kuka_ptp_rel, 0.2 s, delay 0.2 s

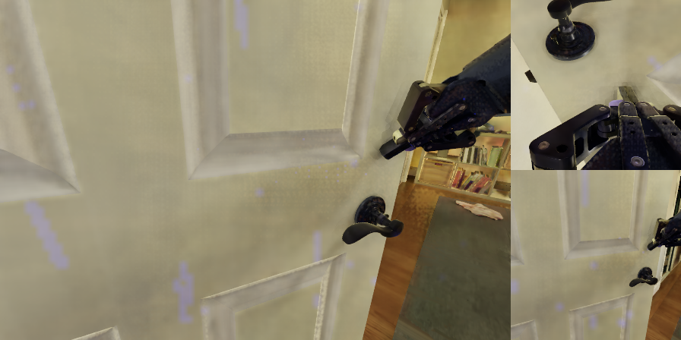R joints 15 -9 -2 -161 17 197 39, 532 76 245, 70 8 -71, 47 68 55, 0. Camera 470 448 314, 64 -70 -31, -74 -67 0

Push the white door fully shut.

PTP_REL {A1 -1.22, A2 4.37, A3 -1.25, A4 4.06, A5 -5.05, A6 1.23, A7 7.94}
GRIP(0.2)
